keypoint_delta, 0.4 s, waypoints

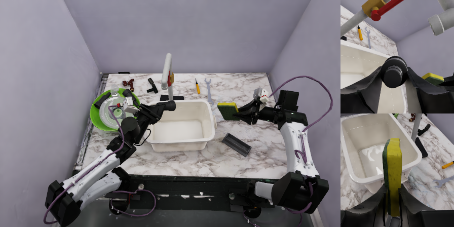R 263 687 431, -91 17 38, 38 -5 93, 13. L -65 674 459, 38 -3 92, 49 -84 -23, 36. Camera 974, -2 85 53, 100 3 0

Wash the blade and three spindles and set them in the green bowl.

R501485498508503518498502493 L480507508431469511476411498
